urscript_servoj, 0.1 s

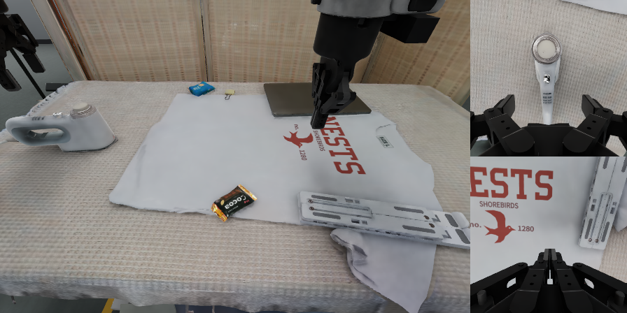R joints 3 -8 9 -153 2 145 56, 408 -165 141, 0 0 -100, -100 1 0, 1. L joints 7 5 10 -130 -1 135 53, 505 405 178, 0 0 -100, -99 -17 0, 85. Camera 91 -20 340, 74 1 -68, 1 -100 -1
servoj([0.0604, -0.1317, 0.1547, -2.6627, 0.0335, 2.5332, 0.9762]) # right
rq_move(251) # right
servoj([0.1259, 0.0851, 0.1759, -2.2684, -0.0191, 2.3545, 0.9245]) # left
rq_move(1) # left

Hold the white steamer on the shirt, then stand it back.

halt
